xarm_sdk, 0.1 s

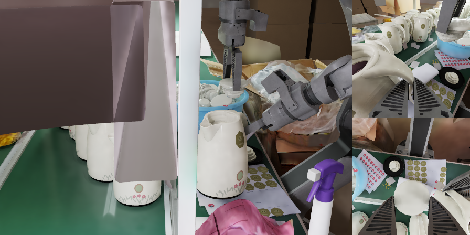R 349 -9 321, 0 0 -100, -14 99 0, 84. L 338 130 215, 55 -53 -65, -70 -71 0, 12. Camera 577 1222 714, -5 -92 -38, -100 5 0
right.set_servo_cartesian([349.4, -9.0, 320.8, 179.9, -0.1, -172.1])
right.set_gripper_position(593)
left.set_servo_cartesian([338.0, 129.8, 214.9, -179.9, -49.8, -44.5])
left.set_gripper_position(82)

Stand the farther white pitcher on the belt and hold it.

right.set_servo_cartesian([344.4, -6.1, 321.6, 179.9, 0.0, -174.2])
right.set_gripper_position(428)
left.set_servo_cartesian([316.4, 115.6, 209.0, -180.3, -49.4, -45.1])
left.set_gripper_position(0)
